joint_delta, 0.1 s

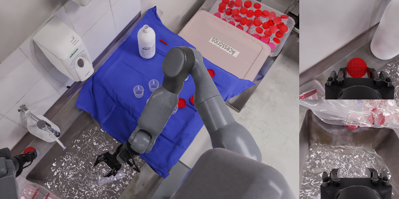R joints 30 58 -108 114 61 -8 18, 392 79 286, 31 65 -69, 94 -9 34, 67. L joints -46 -68 123 -61 -114 28 19, 678 206 342, 33 -23 -91, -58 -82 0, 51. Camera 148 26 1498, 21 -28 -94, -80 -60 0

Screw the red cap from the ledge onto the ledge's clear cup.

R500500500500500500500501 L506491516505486486503464
